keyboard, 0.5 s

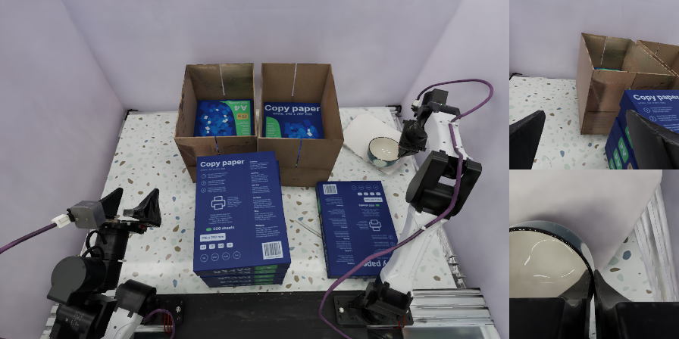R 494 786 561, 12 93 34, 93 1 -36, 4. L -275 542 286, 7 -20 98, 98 -17 -10, 87. Camera 851, -1 84 54, 100 2 0

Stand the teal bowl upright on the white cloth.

R> f10 i1 x4
